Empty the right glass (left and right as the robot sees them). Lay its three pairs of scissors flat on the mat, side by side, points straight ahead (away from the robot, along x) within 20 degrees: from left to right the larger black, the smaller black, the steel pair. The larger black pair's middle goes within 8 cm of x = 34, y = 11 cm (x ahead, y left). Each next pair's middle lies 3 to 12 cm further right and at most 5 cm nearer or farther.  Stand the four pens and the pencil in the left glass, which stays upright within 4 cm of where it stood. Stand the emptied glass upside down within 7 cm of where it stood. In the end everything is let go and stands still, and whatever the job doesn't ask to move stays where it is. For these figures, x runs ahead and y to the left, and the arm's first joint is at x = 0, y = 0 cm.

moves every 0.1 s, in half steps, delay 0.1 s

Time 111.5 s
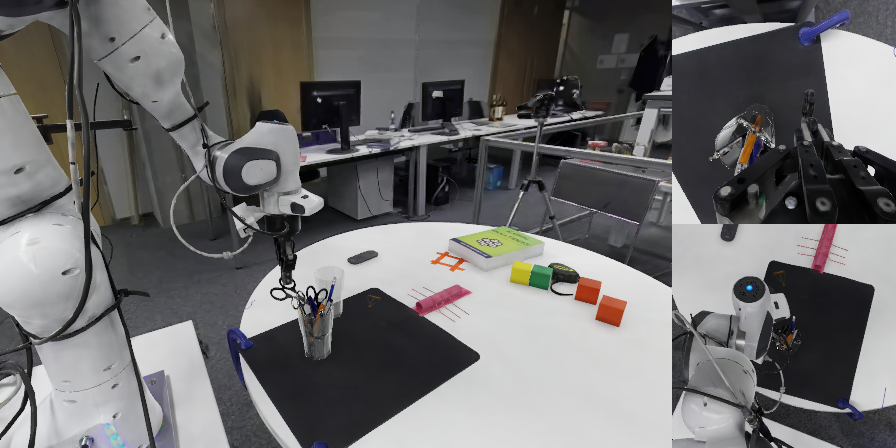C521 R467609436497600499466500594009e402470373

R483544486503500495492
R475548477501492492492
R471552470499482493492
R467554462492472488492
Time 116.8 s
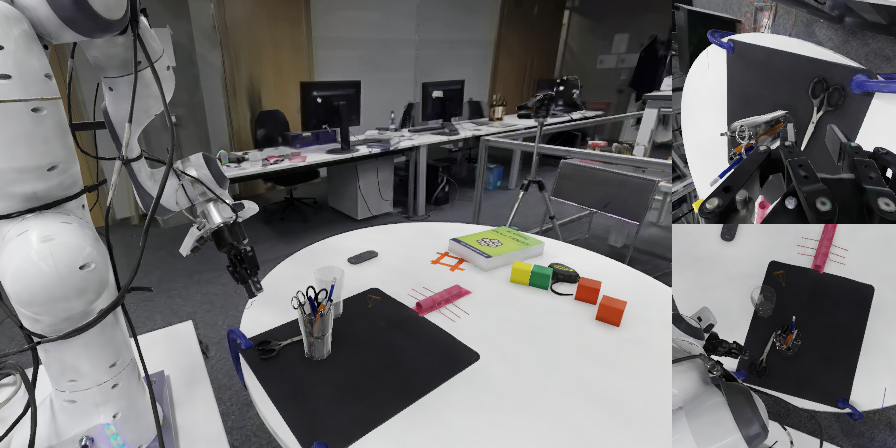C521 R450612433542578454447563557036e406472385

R568414478502518511500
R582424479504524520500
R589436487508528525500
R588448495511530528500
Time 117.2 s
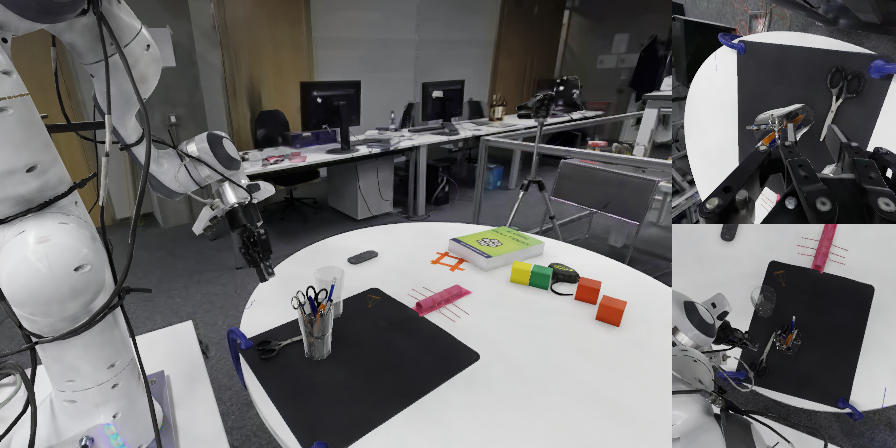C521 R459602431533582454449557564036e400470378

R587458499512532532495
R586466502513532534495
R586474505513532536495
R586480505513534539500
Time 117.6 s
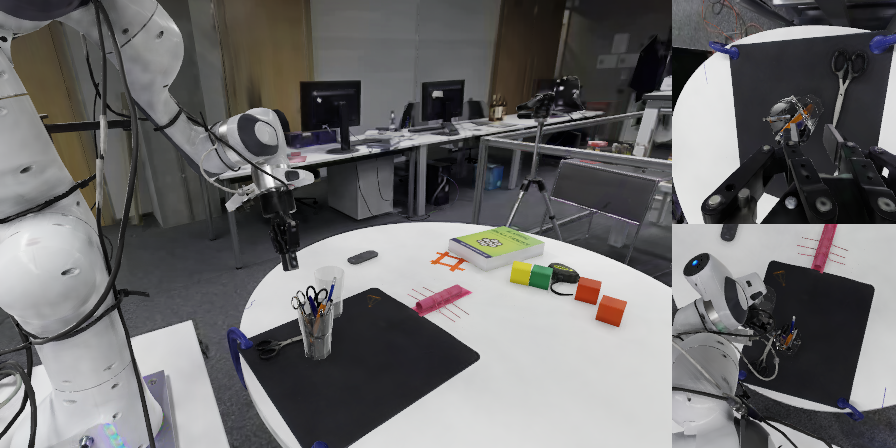C521 R475596430512591461454540580031e405470377

R583482505511534541500
R579484506510532542500
R555486508505522533500
R545490509503518531500
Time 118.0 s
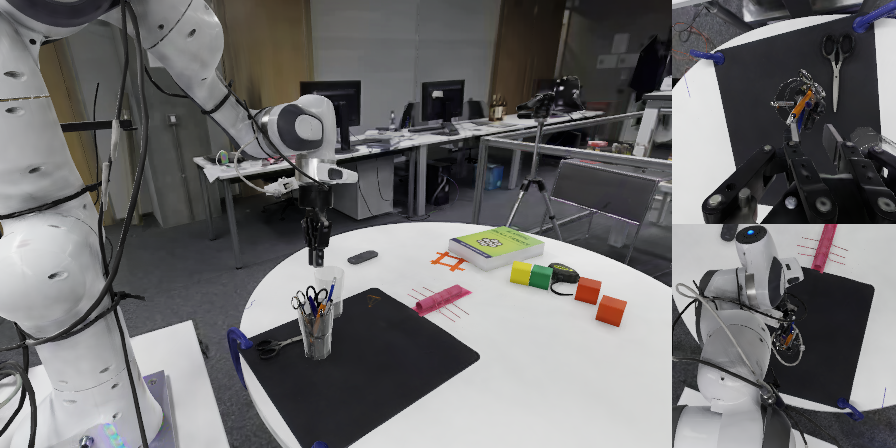C521 R488594430492595470464525590030e415472379

R535490510502516530500
R531488508504516529500
R528486505501512526500
R520494501501510523500
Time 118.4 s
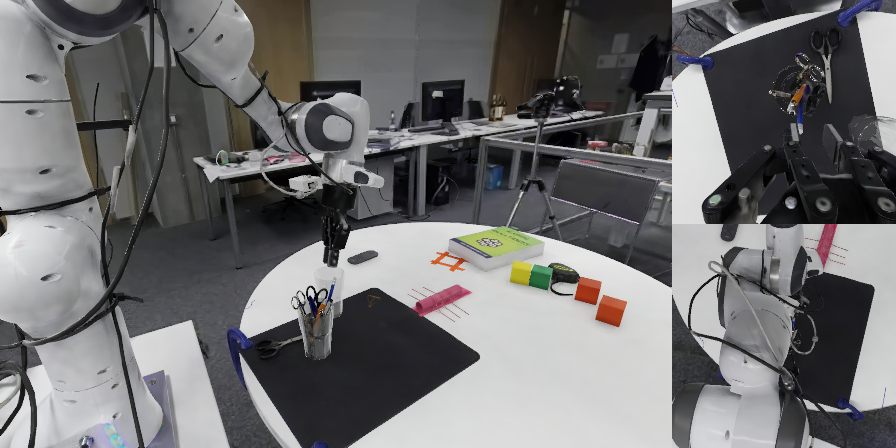C521 R494594431481595476470517594030e423474381

R510500502499506520500
R503506500497506518500
R499506498497504518500
R499506498497504518500
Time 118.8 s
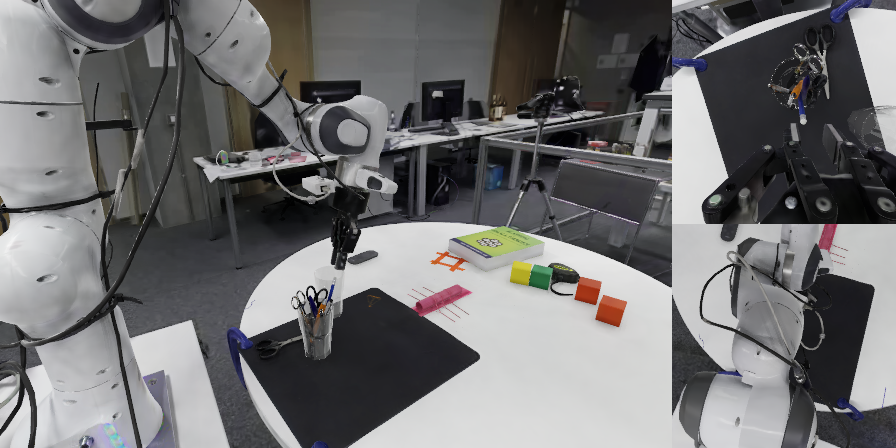C521 R496597431476595479473514595030e427475381

R499504498499504517500
R497500497497502515500
R494494500496500514500
R493490501495498512500
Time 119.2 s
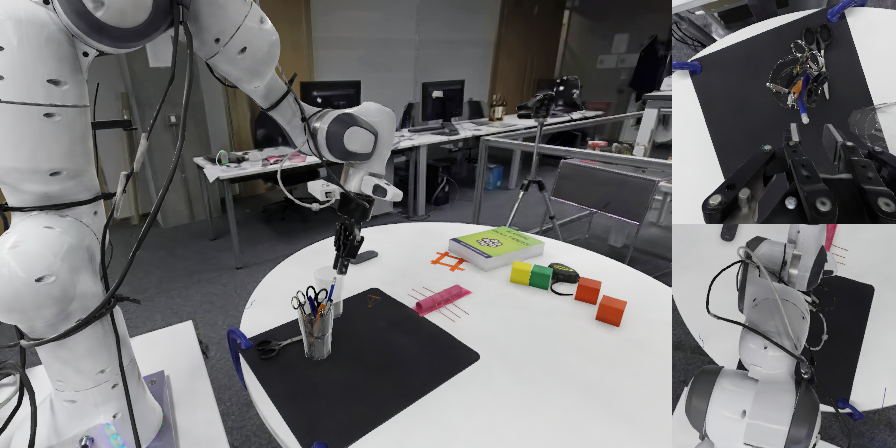C521 R497599430473594481475512596030e430476382

R491488502496498511500
R490486501496498511500
R490486501496498511500
R490488501495498510500
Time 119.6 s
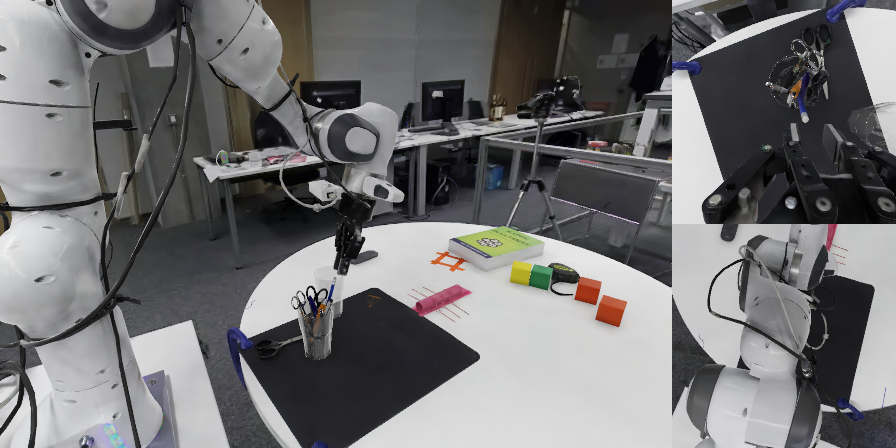C521 R497598430471594481475512596030e431477382

R492492499495500510500
R492498499497500505500
R493502501
R494502500
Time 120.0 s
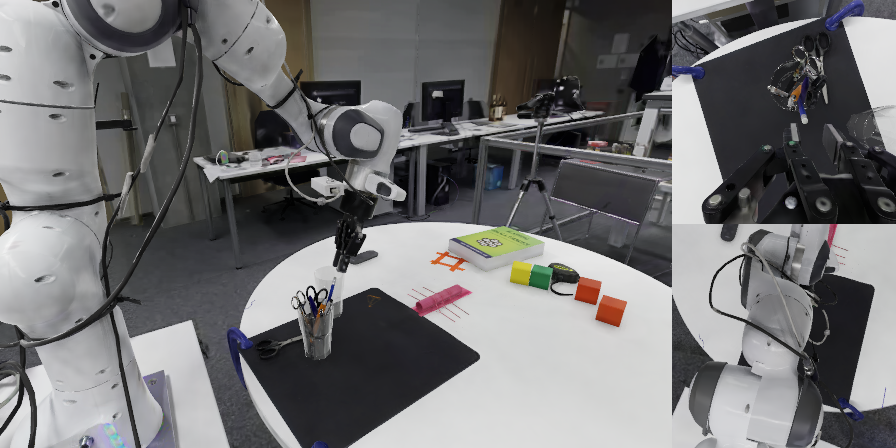C521 R497597430468593480474512596030e432477383

R494500500
hold
hold
hold
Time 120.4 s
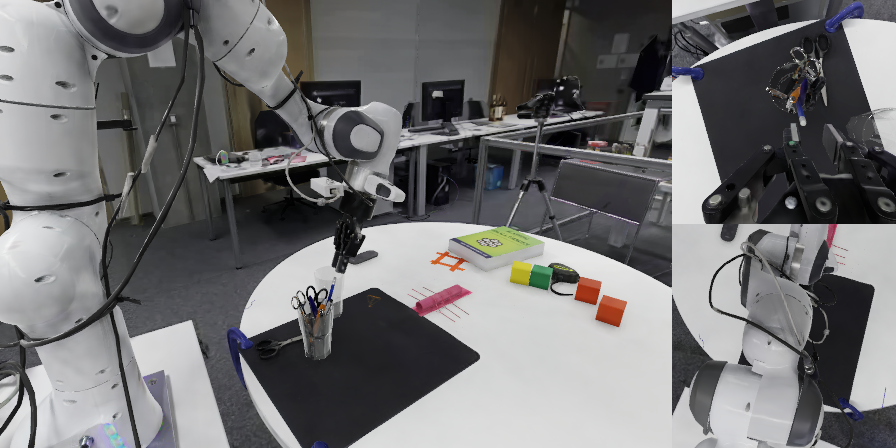C521 R496597431468593479474512596030e432477383

hold
hold
hold
hold
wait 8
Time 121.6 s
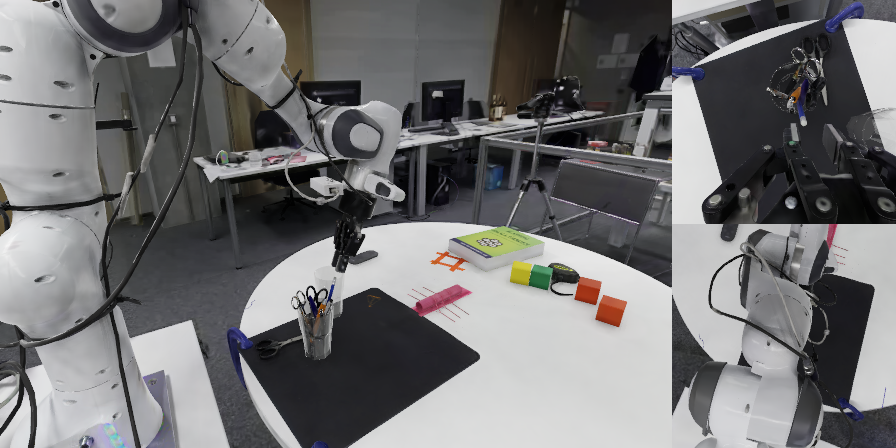C521 R496597430468593479474512596030e432477383

hold
hold
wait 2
R495520494
R488540486501500502500
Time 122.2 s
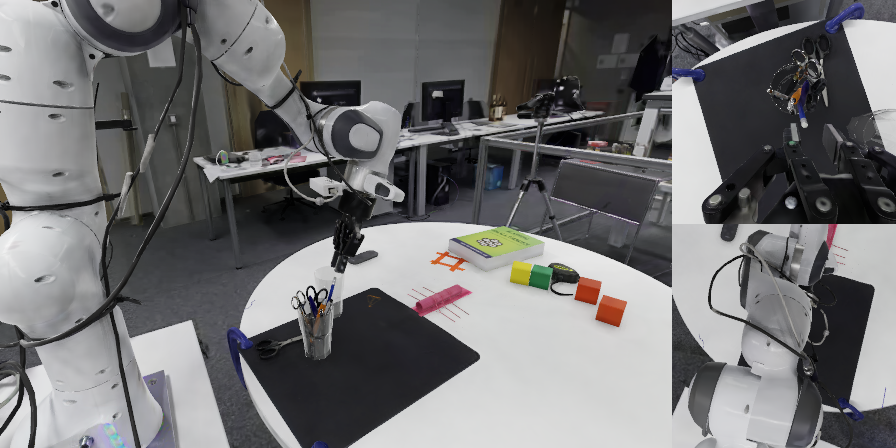C521 R496597430468592479474513596030e431477382

R486552483
R485558486
R491550492
R495542497
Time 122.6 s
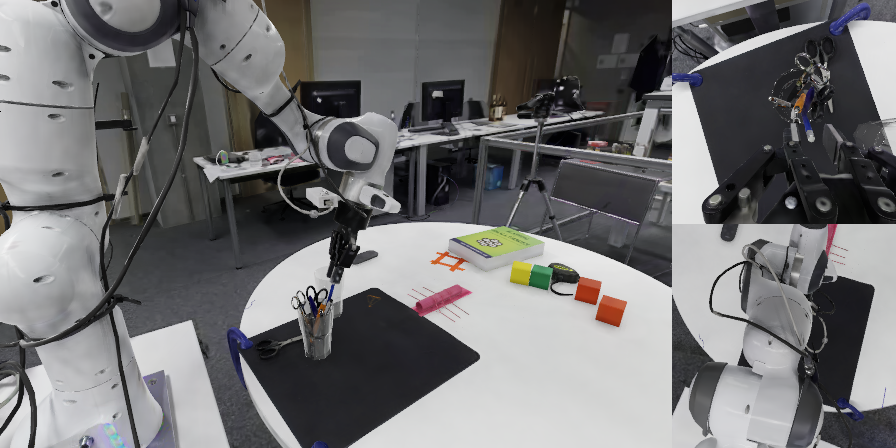C521 R492604427467592479474513596030e432477382

R500530500
R504522502
R508516503503500500485
R510514505503500500485
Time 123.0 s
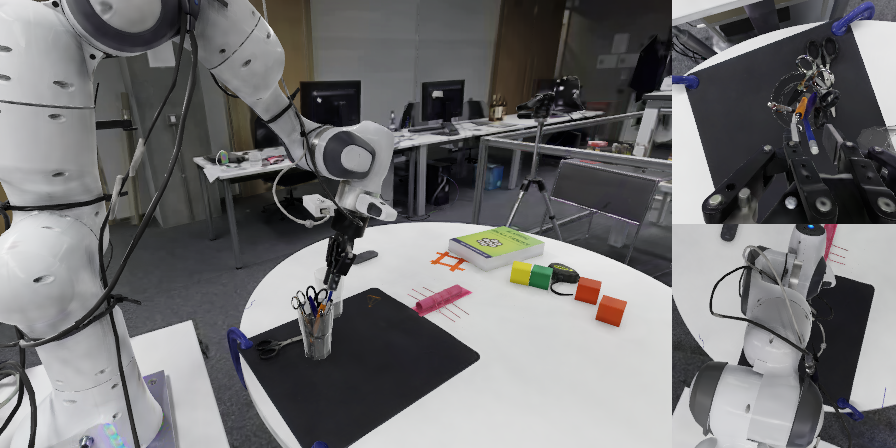C521 R491606426467592479474512596027e432477382

R510512505503500500488
R508512506
R507512505
R505510503
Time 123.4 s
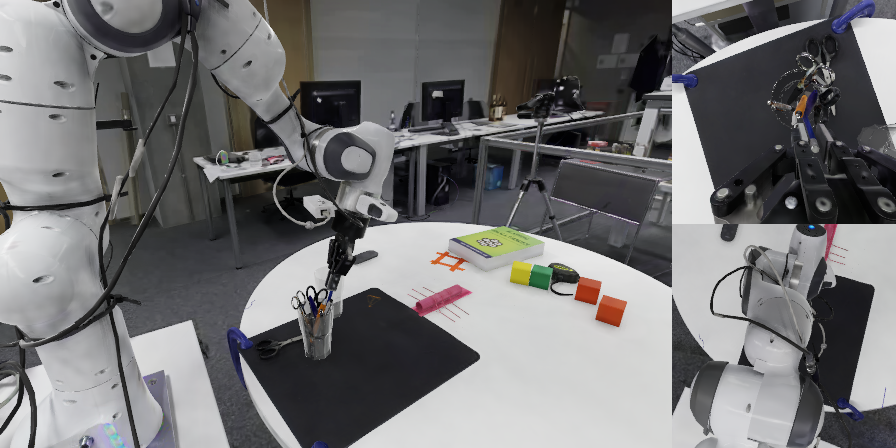C521 R492607427468592480475512596014e432477382

R505506503
R504500502
R504498502
R504496502
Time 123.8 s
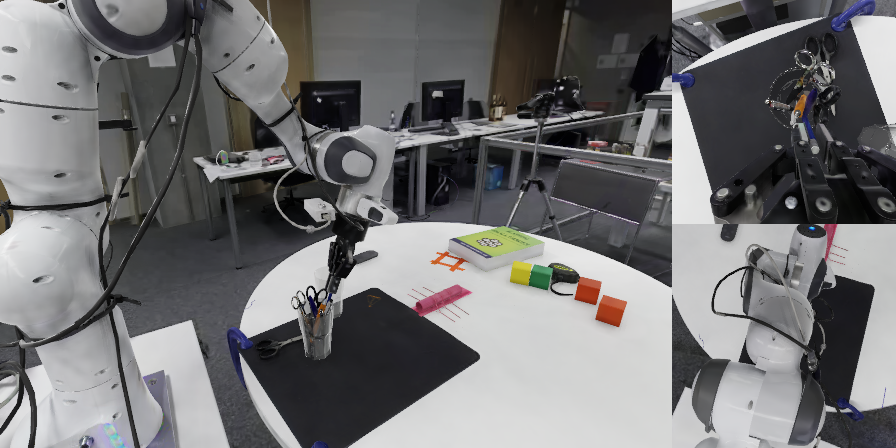C521 R492608427467592480475512596014e433478383

R504496502
R501496502500498500485
R500498500498498501485
R497500500498498501488
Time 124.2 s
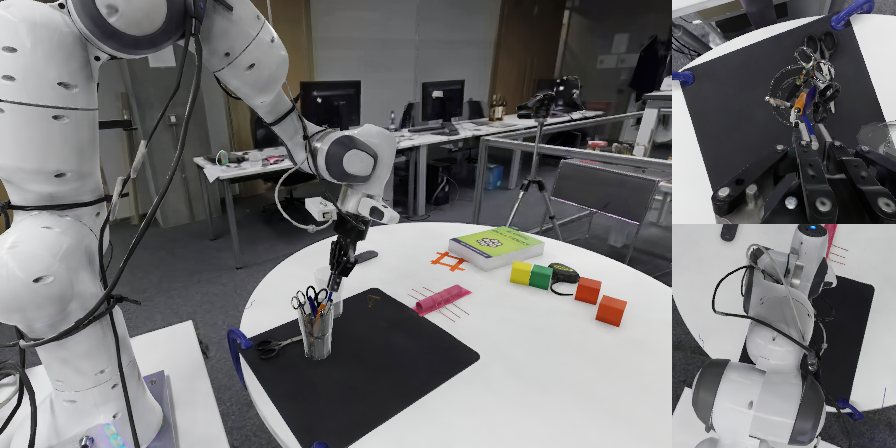C521 R493608427468593481475511596007e433478383

R497500500498498501493
R497500500498498501493
R497498500498500501493
hold
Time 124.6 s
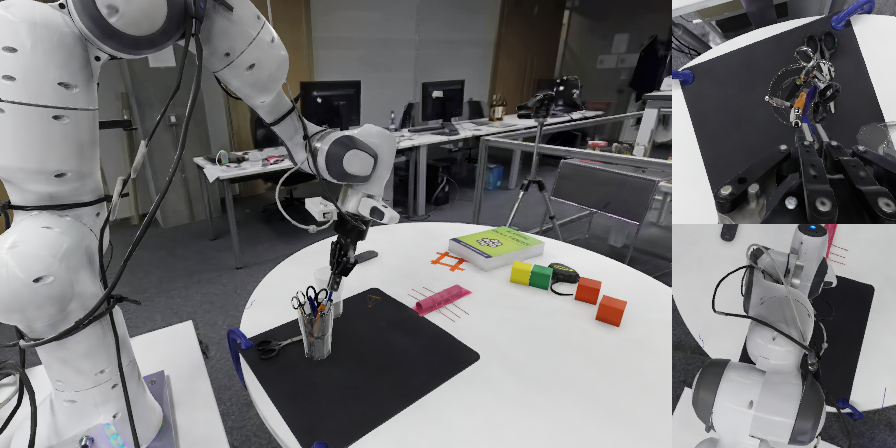C521 R493608427468593481474511596007e433478383

hold
hold
hold
R497478497
R497458497
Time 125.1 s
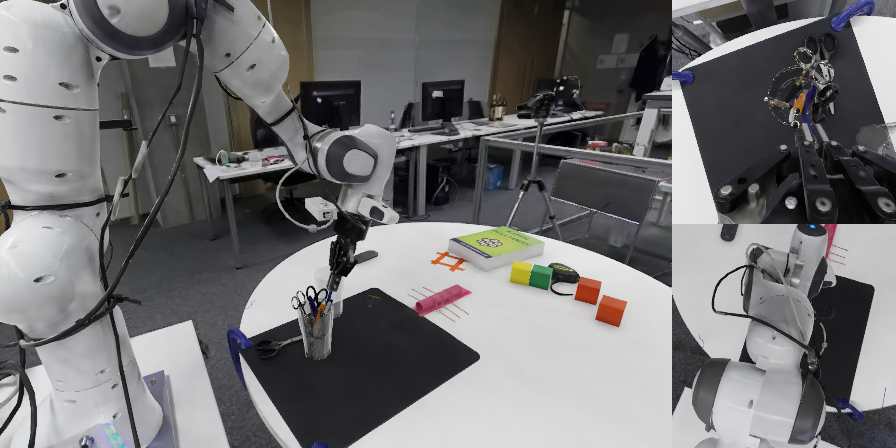C521 R492607427467592480474511596007e433478383

R507422502
R514392507
R515364508
R513348510
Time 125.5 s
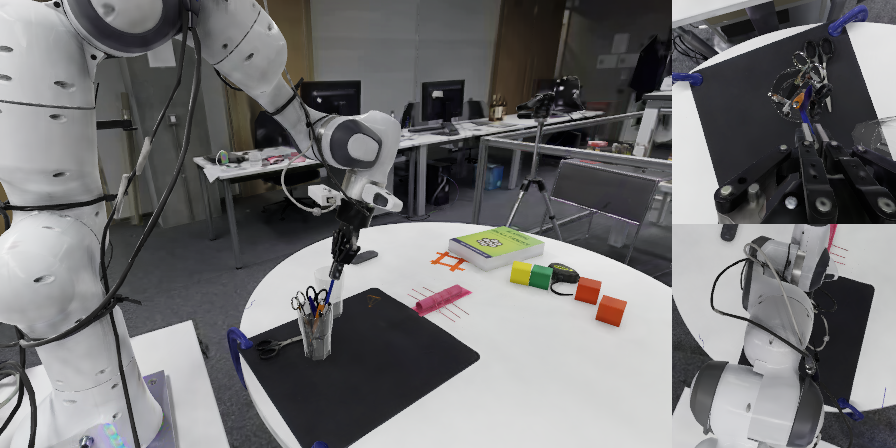C521 R494598428466592479474512596007e431477382

R507340505
R501338502
R497386500
R496434498
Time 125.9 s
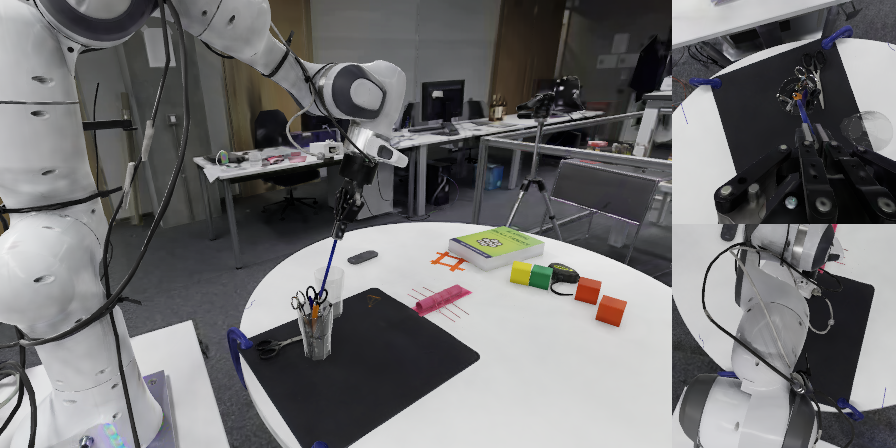C521 R496573430467592479474512596007e425474380

R495478497
R495500497
R497504497
R497504497
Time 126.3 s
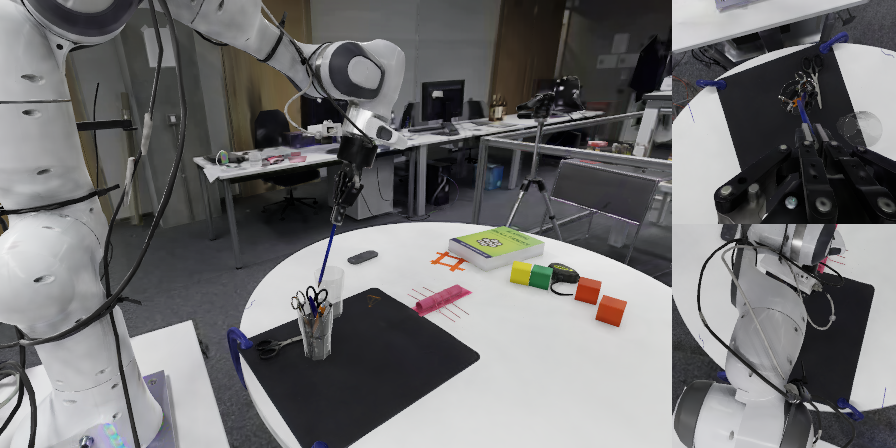C521 R496570429467592480474512596007e423473379

R497504497
hold
hold
hold
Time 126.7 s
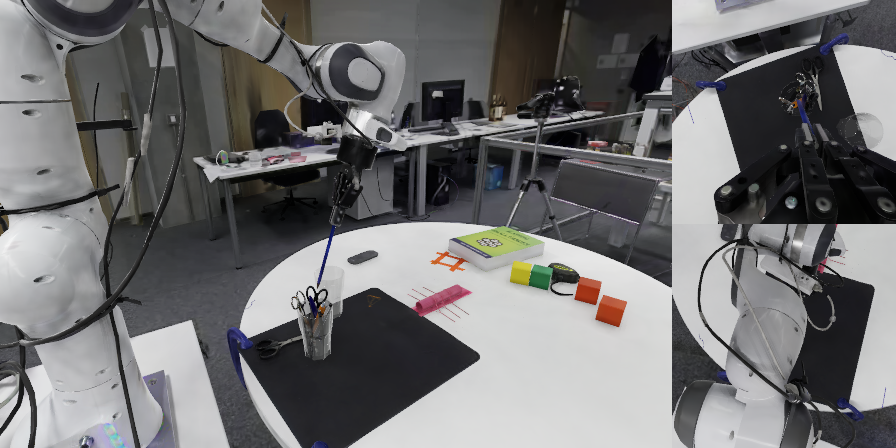C521 R495570429466592480474512596007e423473379

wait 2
R500470518503502495493
R499440535503506492493
R497440564505512485493
R494452585504518480493
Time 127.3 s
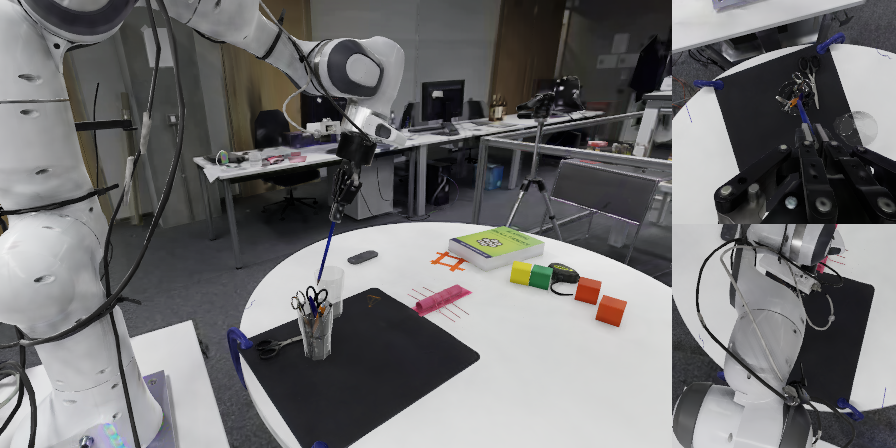C521 R496566432469593483476510597007e421473379

R487470595504522478493
R491490603504524478493
R492502604506524476493
R496506593506524479493
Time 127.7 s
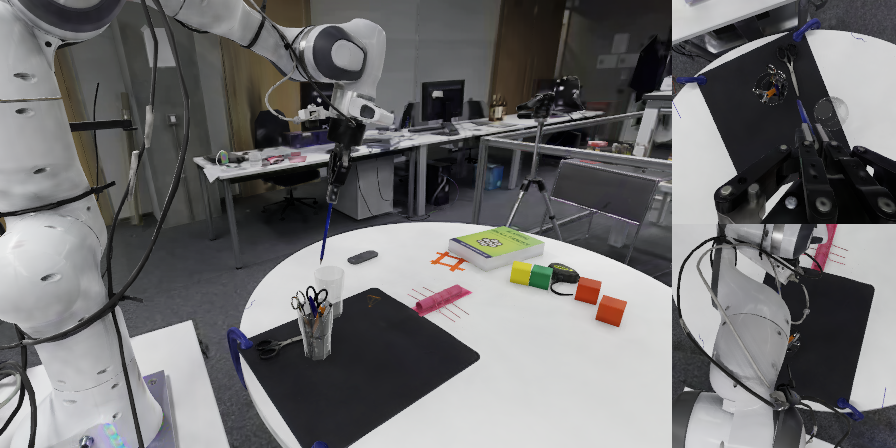C521 R494562446477597489485508599007e418472379

R496520588506524482493
R495532583506522482493
R498552565504518486493
R498568547502514490493
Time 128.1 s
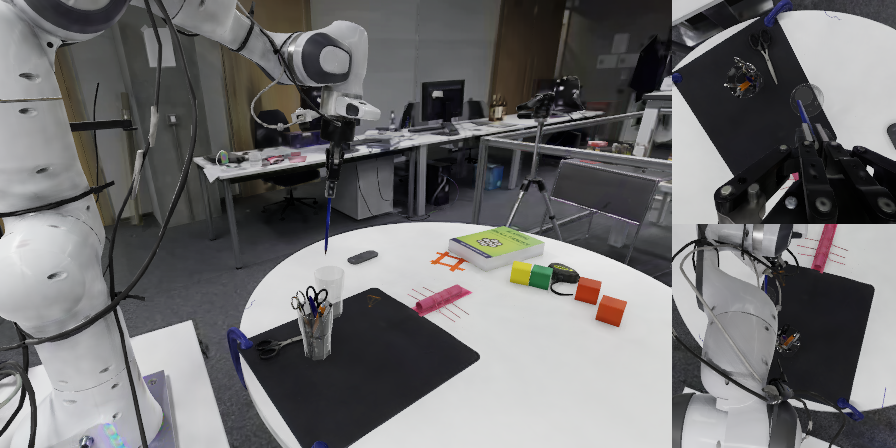C521 R493565458486599494494505600007e418473381

R502582527499510496493
R505590515497508497493
R502598509497506497493
R501602507497504497493
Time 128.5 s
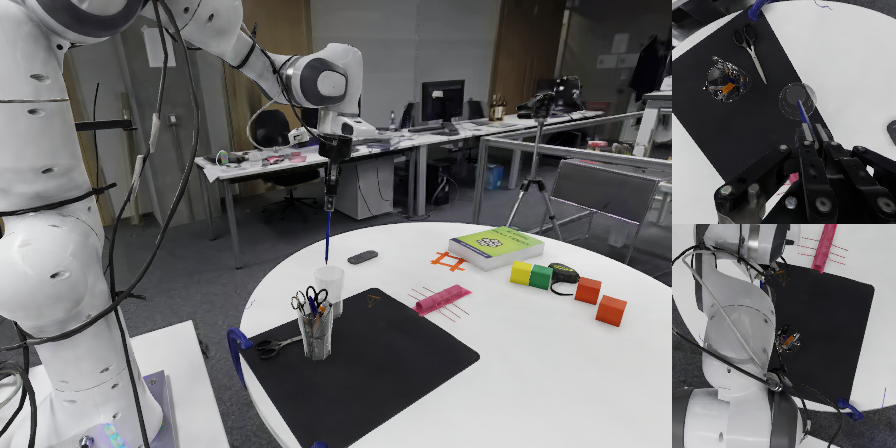C521 R492576460486599496497504600007e420474383

R498596504496504495493
R497590505496502495493
R497580505496502495493
R497570505496502495493
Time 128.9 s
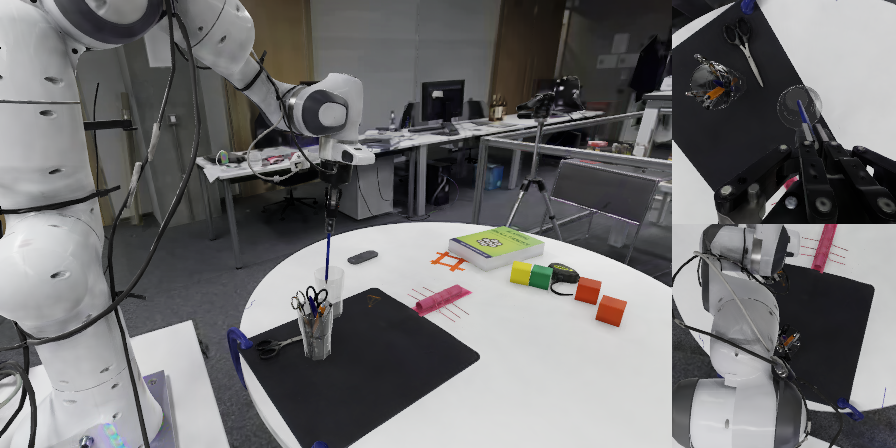C521 R491590460485599496498504600007e424475384

R500560506496502495493
R501550504496502495493
R502534506496502495493
R502528506496502495493
